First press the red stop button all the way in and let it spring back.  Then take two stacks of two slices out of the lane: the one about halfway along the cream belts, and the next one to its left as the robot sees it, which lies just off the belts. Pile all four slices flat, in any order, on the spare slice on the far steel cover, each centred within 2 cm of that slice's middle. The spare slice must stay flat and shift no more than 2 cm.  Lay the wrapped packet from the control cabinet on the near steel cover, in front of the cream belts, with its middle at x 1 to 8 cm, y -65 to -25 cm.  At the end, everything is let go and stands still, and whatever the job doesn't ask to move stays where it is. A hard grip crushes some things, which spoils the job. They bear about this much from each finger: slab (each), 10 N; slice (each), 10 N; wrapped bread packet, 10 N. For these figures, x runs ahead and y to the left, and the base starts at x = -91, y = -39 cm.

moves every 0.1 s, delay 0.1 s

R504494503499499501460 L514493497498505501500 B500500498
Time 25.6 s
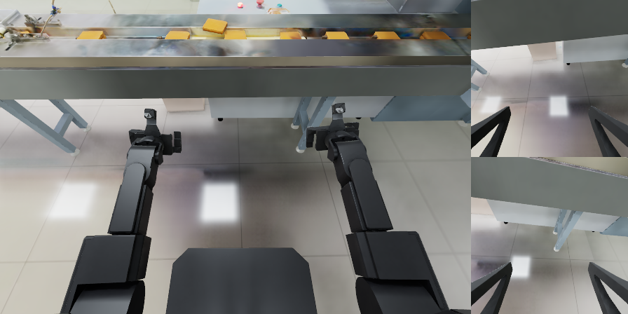C560 R579622347509550586599483500099e587603229 L443627344490554583599513504099e439604227

R508489507497498501460 L524487495495510502500
R512484510498498501460 L532478497497512502500
R516477513500498501460 L531477497498512502500
R514478511499498501460 L531478496497512503500
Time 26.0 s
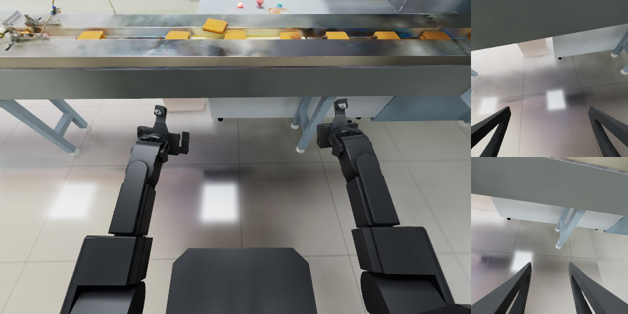C560 R581620349504554584599484505040e590602231 L453624342499561579599513491099e439604228

R514480510499498501467 L529478497498511503500
R513479511499498502487 L530474499499512502500
R514479511499499501500 L531475498497513502500
R514480511499499501500 L529476498498512503500
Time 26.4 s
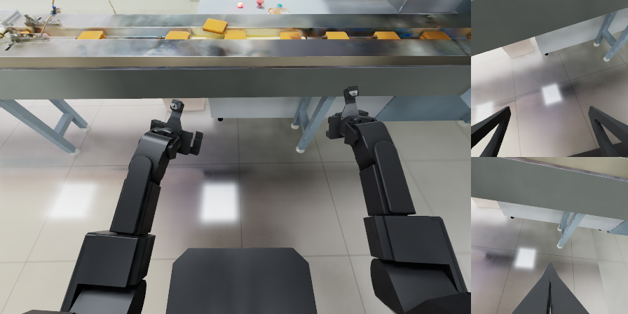C560 R585614352500558582599487509000e594599236 L466619339511567573596513474099e439603230

R513482510498498502500 L528476499499511503500
R515483510498498501500 L531477497497512502500
R516484510498499501500 L531477498497512502500
R516487510497499502500 L531476499498512502500
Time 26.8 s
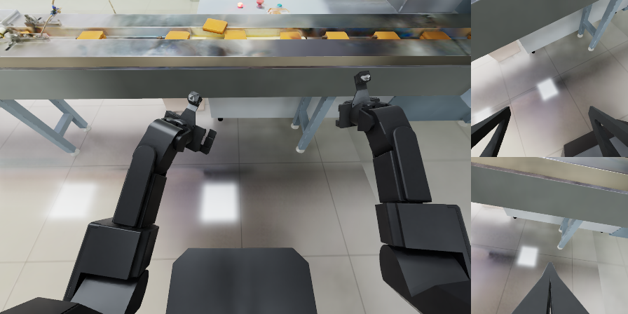C560 R588607355496560580598488513000e599596241 L477612336520573565590513458099e439602236

R515487510497498502500 L534477497498512501500
R516487510497499501500 L535478497498512501500
R517487510497499501500 L534478497497512501500
R515487510497498502500 L534478497497512501500
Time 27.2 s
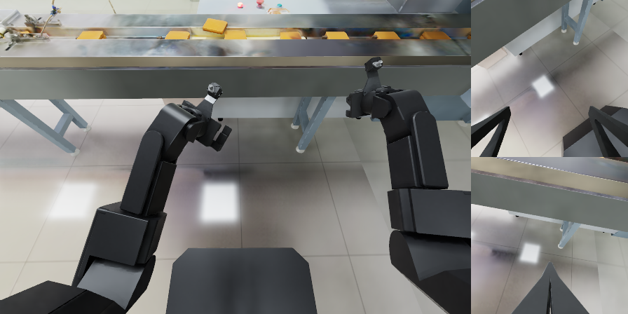C560 R592602359492563577598491518000e603592246 L490606334528578556581511443099e442601244

R516487509497499502500 L533479497498511501500
R516486509497499502500 L534480496497511502500
R515487510497499502500 L534481496496512502500e502486531
R516487510497499501500 L534481498497512501500e498483534
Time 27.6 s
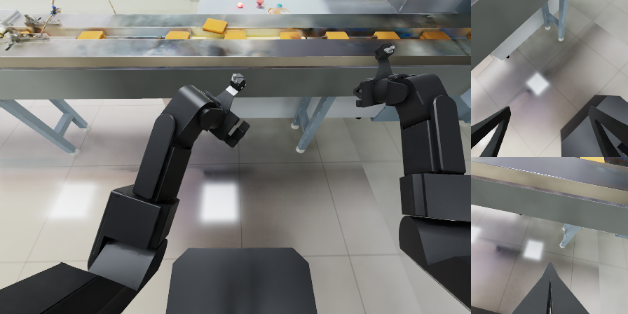C560 R596596362488566574597494522000e607587251 L504598331536582545571507430099e446598253

R516487509497499502500 L528486498497512504500
R515487509497499502500 L525491497495511504500
R514488509497499502500 L525491498495510503500e480466545
R511492506 L509495503499506506500e479470535
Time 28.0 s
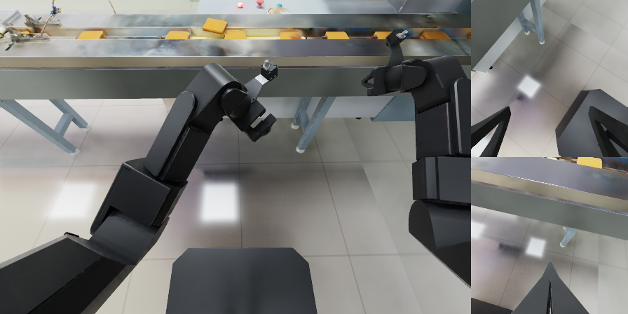C560 R600591365484568571597496525000e610583256 L519590328544584532557501418099e446592266

R510495504498500501500 L504499504499504506500
R507496503497499501500 L510500499497505503500
R508494505 L511500499497505503500e497482519
R508493505499500501500 L510495502499504502500e495478522
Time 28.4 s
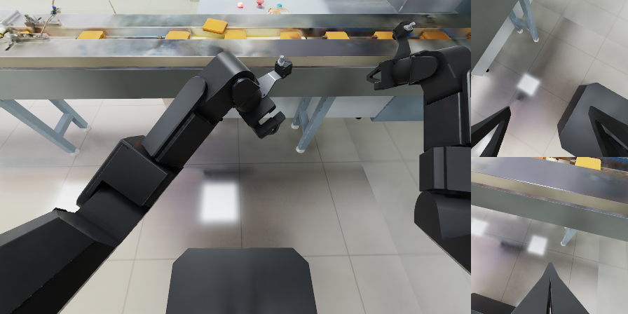C560 R603588367483570570596497526000e612580259 L524588327543586526551501414099e442583276

R506497503 L506497504500503503500
R506498503 L499502504499501503500
R505497502499500501500 L501502503498501502500e492482514
R505497502 L503500502498502502500e490477518
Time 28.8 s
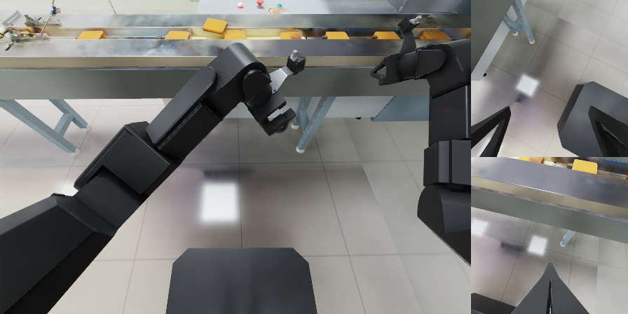C560 R604586368482570569596498527000e613578261 L529586326545586522546499411099e443578282

R505497503499499501500 L498499506501502505500
R505498502 L498502505
R505499501 L499504503e494488508
R503501500 L497503504e493488507
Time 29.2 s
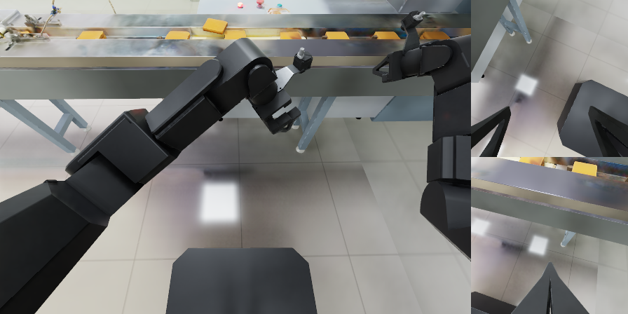C560 R605585369481570569596498528000e613577262 L531585326544587520544499410099e441573286

L493502506501500503500
L493503505
L494503504
L495503504
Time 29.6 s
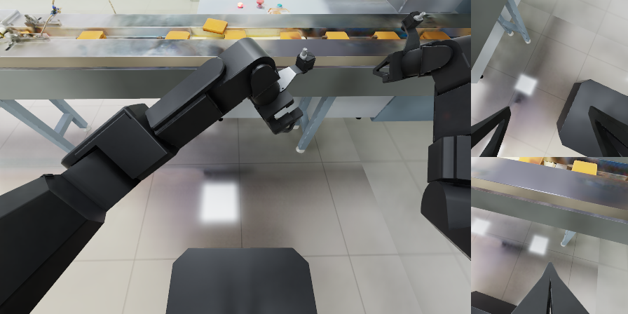C560 R606585369481570569596499528000e614577262 L531585326544588520543499410099e441570288

L496502503
L499500502
hold
hold
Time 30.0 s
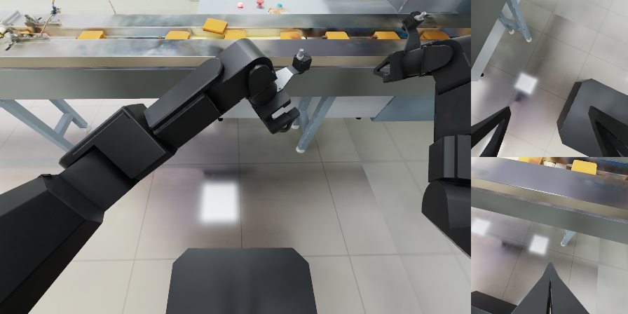C560 R606585369481570568596499528000e614576262 L530586327543588520544499410099e440570288

B505498502
B509496504
B514495506
B518493506
B519493507
B520492507
B520492507
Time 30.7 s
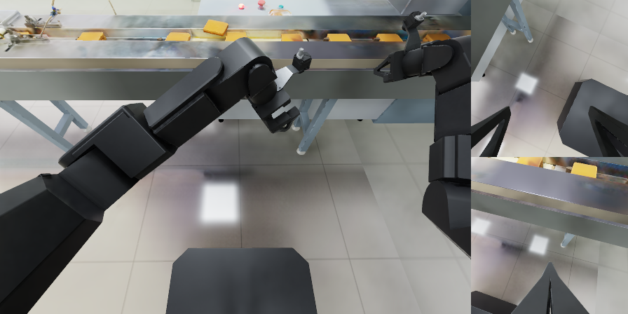C560 R603591374481570568596499527000e610582267 L526591333543588520543499410099e436576295

B519492507
B519492508
B519493508
B519493507
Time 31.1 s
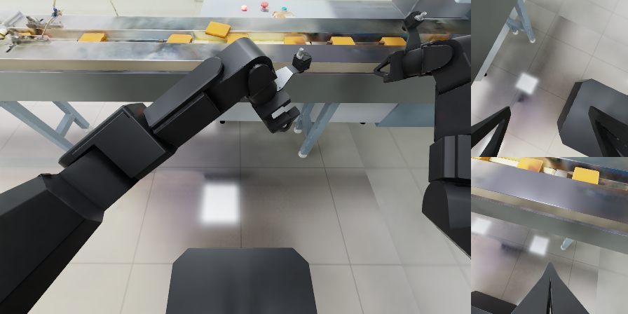C559 R606585379480570568596499529000e615576272 L530585336543588521545499411099e441570296

B519493507
B520492507
B520492507
B520492508
